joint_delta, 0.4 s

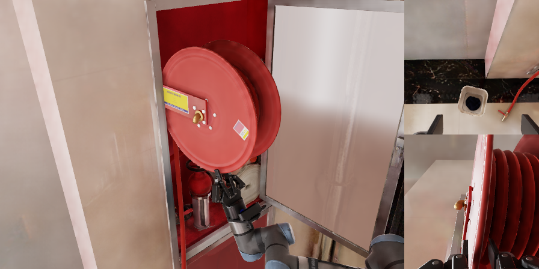R joints -48 -66 -105 -121 -75 -221, 435 -170 1454, 44 4 90, -1 -100 6, 26. L joints -45 -52 -112 -87 71 43, 366 344 1039, 45 -1 -89, -2 -100 0, 87. Camera -286 477 2069, 70 -56 -44, -64 -77 -4

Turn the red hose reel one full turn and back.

R399321606579444592482
